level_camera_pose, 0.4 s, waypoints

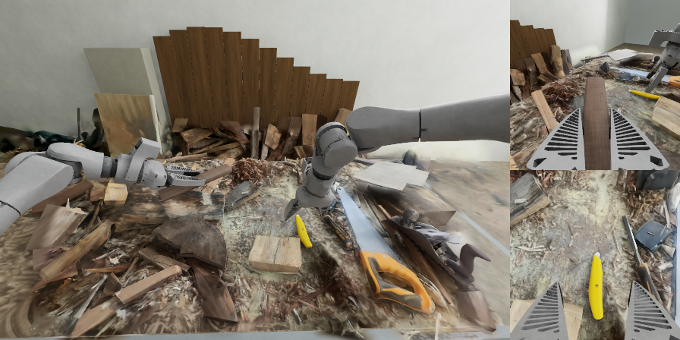R 167 524 503, -2 96 27, 100 0 9, 118. L -197 410 573, 75 47 46, 52 1 -85, 47. Base. Camera 605, 0 55 83, 100 0 0
R542631376498596527600500509118 L451602393575547546552501415047 B500500500

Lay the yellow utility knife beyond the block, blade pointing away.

R541631376497596527600500510120 L467607374582550529532501405004
